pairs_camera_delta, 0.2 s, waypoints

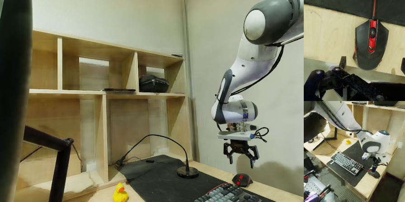R 439 319 719, 6 99 -8, -66 10 74, 87. Camera 367, -5 -100 7

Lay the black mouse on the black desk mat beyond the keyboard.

position x=+7 y=+46 z=+5 rotation rx=+0.6 ry=+2.6 rz=+0.3 grip=+1
